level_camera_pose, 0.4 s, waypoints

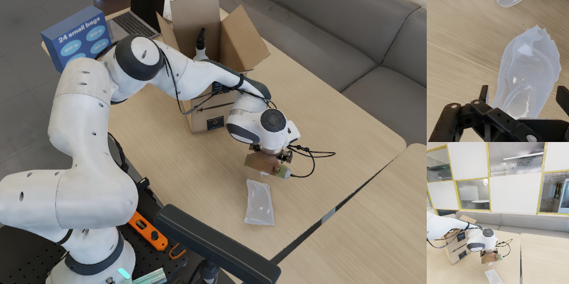R 212 1055 764, 13 94 31, -92 0 39, 88. Camera 1098, 0 78 62, 100 -1 0
R553764441513594531408500539088

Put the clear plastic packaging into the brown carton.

R556771445515594531409501541088
